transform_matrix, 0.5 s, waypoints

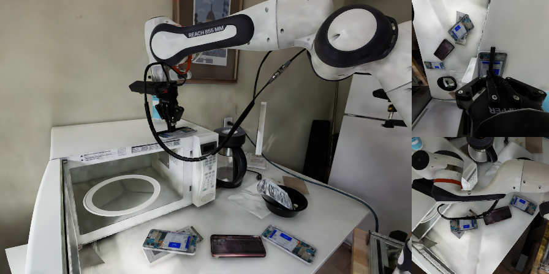R 722 61 335, -1 -14 -99, 100 -6 -1, 10. Camera 197 550 524, 57 -76 -29, -79 -61 4
matrix: 0.057 0.998 -0.014 0.722 0.988 -0.058 -0.141 0.061 -0.142 -0.006 -0.990 0.335; gripper: 0.010

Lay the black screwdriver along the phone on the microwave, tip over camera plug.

matrix: 0.050 0.999 -0.005 0.724 0.989 -0.050 -0.139 0.060 -0.139 0.002 -0.990 0.333; gripper: 0.000
